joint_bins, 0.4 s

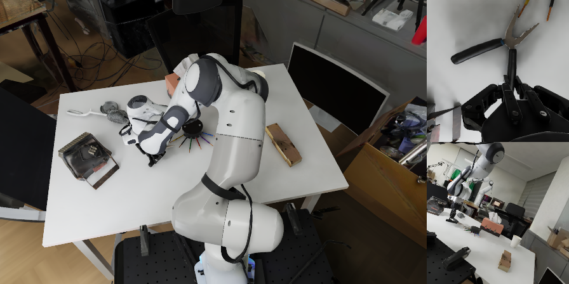R joints -16 52 39 -118 -61 145 -83, 483 250 28, 0 -1 -100, -51 -86 1, 19. Camera -303 51 1146, 61 -4 -79, -7 -100 0

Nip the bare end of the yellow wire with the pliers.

127 128 129 128 128 128 125 0
